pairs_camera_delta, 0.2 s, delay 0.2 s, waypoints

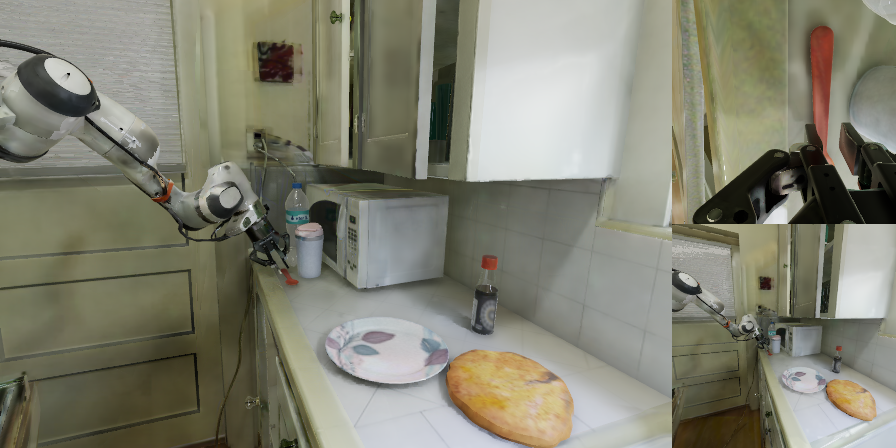R -162 129 1081, 44 83 34, 84 -51 17, 22. Camera 376, 0 -98 -20

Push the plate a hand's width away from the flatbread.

position x=+45 y=-24 z=-102 rotation rx=-0.7 ry=-0.2 rz=-0.5 grip=-22
